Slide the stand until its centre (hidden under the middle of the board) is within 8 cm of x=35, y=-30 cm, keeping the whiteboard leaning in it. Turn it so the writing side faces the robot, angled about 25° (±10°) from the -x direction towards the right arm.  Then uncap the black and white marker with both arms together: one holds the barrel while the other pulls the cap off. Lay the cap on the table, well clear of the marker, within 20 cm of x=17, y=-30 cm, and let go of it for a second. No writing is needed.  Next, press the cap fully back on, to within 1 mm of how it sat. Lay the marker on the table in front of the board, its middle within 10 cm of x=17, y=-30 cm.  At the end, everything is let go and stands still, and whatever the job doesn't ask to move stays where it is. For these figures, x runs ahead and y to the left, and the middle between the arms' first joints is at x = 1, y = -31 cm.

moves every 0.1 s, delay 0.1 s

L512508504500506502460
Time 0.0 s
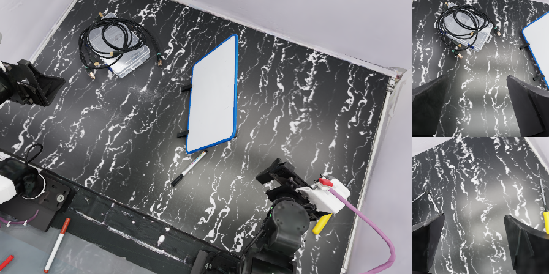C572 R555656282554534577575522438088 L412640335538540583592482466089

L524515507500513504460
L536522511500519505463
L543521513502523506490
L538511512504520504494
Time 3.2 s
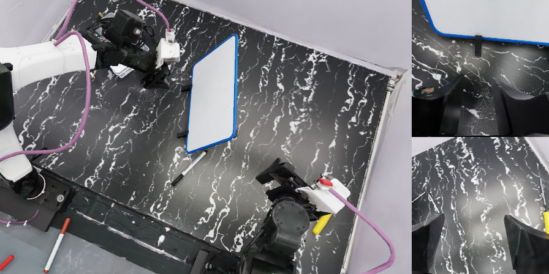C572 R555656282554534577575522438088 L478686357573568502505498400041

L514496496500510498500
L513495496500509498500
L511493495500507498500
L509491494500506497500
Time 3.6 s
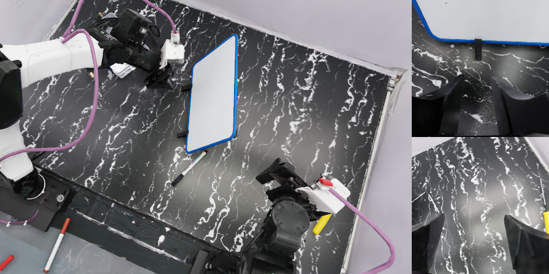C572 R555656282554534577575522438088 L479688358572569499500498400041

L509489494500505497500
L508489495500505497500
L508489495500505497500
L507491496500504497500
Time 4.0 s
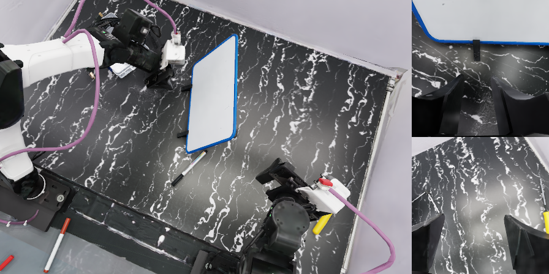C572 R555656282554534577575522438088 L480687357572569497499497400041

L505494497500503498500
L502498498
hold
hold
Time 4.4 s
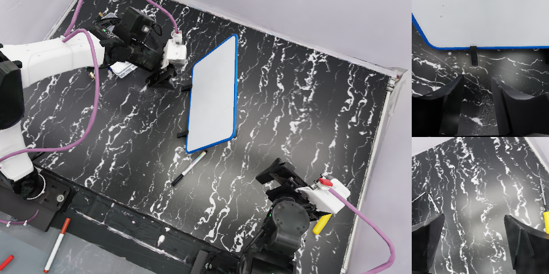C572 R555656282554534577575522438088 L482685356574567495495497400041

hold
hold
L509511503
L519522505
L523527506
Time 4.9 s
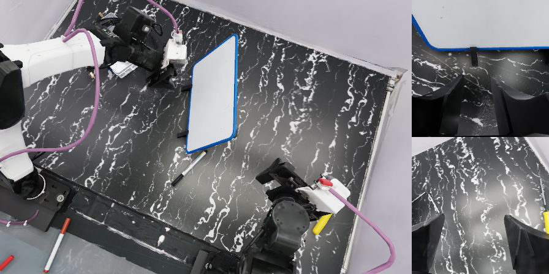C572 R555656282554534577575522438088 L483686356574567494494497400041

L522528506
L515520507
L512511511503497498500
L511508512504497497500
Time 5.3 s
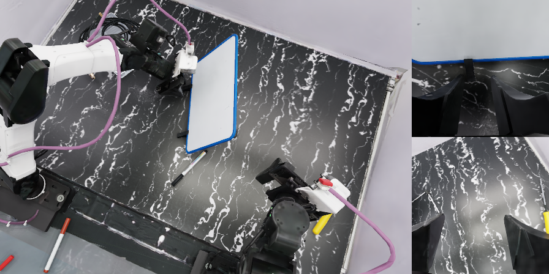C572 R555656282554534577575522438088 L488696355572568490492494401041

L510510511504497498500
L508508508503497499500
L505505507502497499500
L503500507502497499500
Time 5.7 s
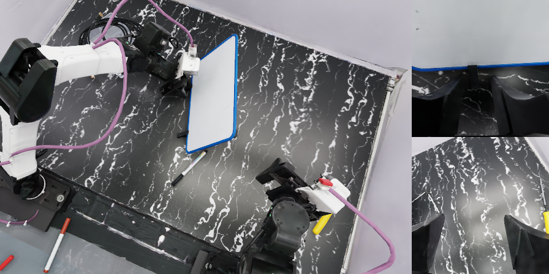C572 R555656282554534577575522438088 L490699356573568491491495400041

L502498508503497499500
L502498508502497499500
L502498508502497499500
L501499507502497500500
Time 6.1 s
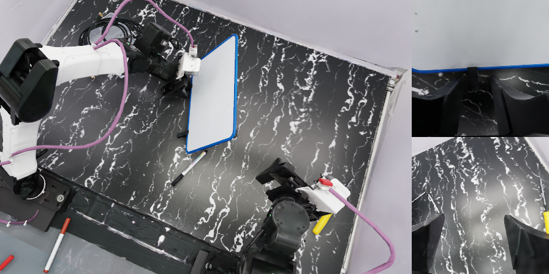C572 R555656282554534577575522438088 L491699356574567491492496400041

L500500506502497500500
L499500504501498500460
L499500503501499500460
L499501501500499501474
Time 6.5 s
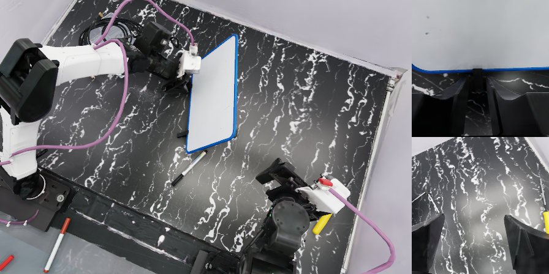C572 R555656282554534577575522438088 L491699357574567494494497400020

L498501500500500501488
L498501500500500501488
L498501500500500501488
L495500499500496501490
L492499497500492501490
L487499496500487501490
L483498493499484501490
